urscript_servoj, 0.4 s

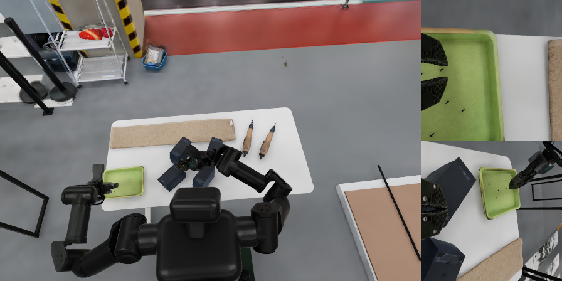R joints -41 -28 52 -113 -27 52 31, 419 114 148, 14 79 -60, 98 -17 0, 0. L joints 15 52 21 -109 54 69 -2, 386 489 38, 47 -3 -88, -5 -100 0, 17. Camera -157 -48 1408, 50 -2 -87, -6 -100 -2
servoj([-0.7088, -0.4876, 0.9147, -1.9662, -0.4781, 0.9105, 0.5421]) # right
rq_move(255) # right
servoj([0.2613, 0.9104, 0.3595, -1.8937, 0.9469, 1.1956, -0.0301]) # left
rq_move(209) # left

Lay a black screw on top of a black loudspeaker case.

servoj([-0.7031, -0.4865, 0.9234, -1.9553, -0.4697, 0.8940, 0.5426]) # right
servoj([0.2575, 0.9128, 0.3199, -1.8551, 0.9483, 1.1577, -0.0157]) # left
rq_move(211) # left
